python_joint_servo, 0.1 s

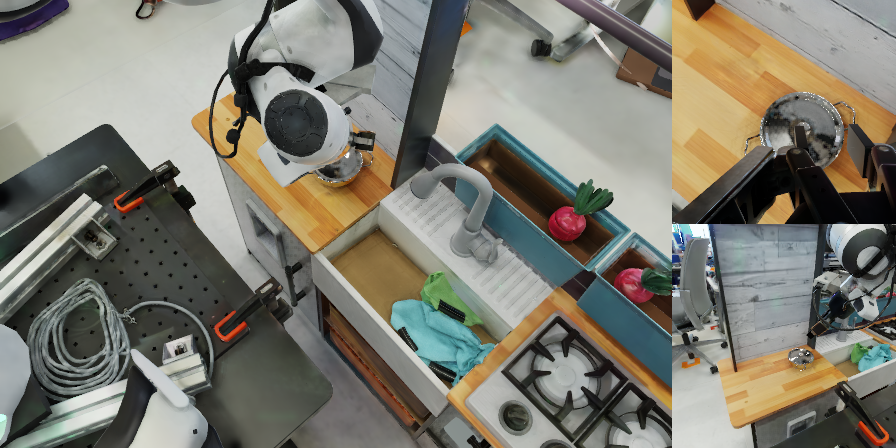R joints -3 41 6 -116 110 163 34, 601 44 140, 45 36 -82, 64 -77 1, 36. Camera 248 -392 881, 30 37 -88, 78 -63 0
arm.servo_j([-0.052, 0.707, 0.108, -2.029, 1.924, 2.842, 0.589])
arm.gripper.move(0.036)

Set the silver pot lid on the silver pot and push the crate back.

arm.servo_j([-0.068, 0.649, 0.121, -2.090, 1.850, 2.838, 0.665])
